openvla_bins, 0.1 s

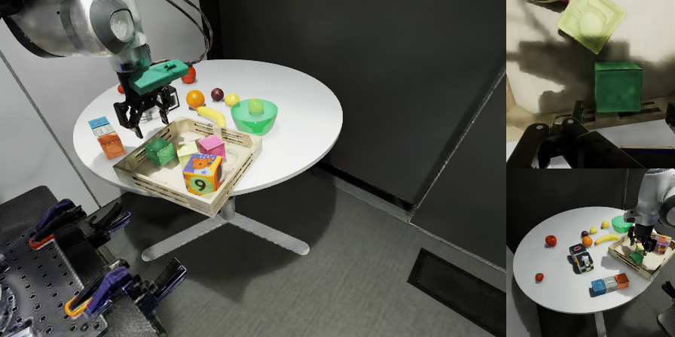R -267 -104 685, 2 75 66, -59 55 -60, 80. Camera 480, -2 -75 -67

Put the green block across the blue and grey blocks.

128 128 128 128 128 128 233
